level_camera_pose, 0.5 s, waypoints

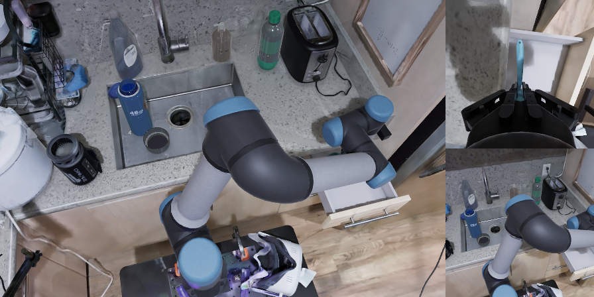R 432 1073 583, 0 100 5, 38 5 -93, 10. Camera 1251, 0 87 49, 100 0 0
R608768396500600505538505407010

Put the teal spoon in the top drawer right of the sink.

R615793391498600506524507403000
